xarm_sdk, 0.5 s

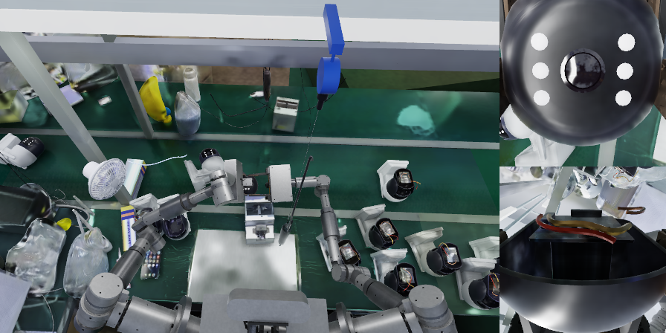R 521 48 290, -9 100 -4, -90 -10 -42, 73. L 505 80 319, 41 -23 -88, -91 -9 -40, 73. Camera -103 36 1376, 55 2 -83, 4 -100 1
right.set_servo_cartesian([521.3, 48.1, 289.7, -95.5, 65.2, 0.1])
right.set_gripper_position(796)
left.set_servo_cartesian([505.2, 80.2, 318.9, -155.7, -14.4, -90.8])
left.set_gripper_position(796)

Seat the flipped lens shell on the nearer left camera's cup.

right.set_servo_cartesian([521.4, 48.2, 290.0, -95.5, 65.2, 0.1])
right.set_gripper_position(850)
left.set_servo_cartesian([505.1, 80.2, 318.5, -155.8, -14.3, -90.8])
left.set_gripper_position(715)
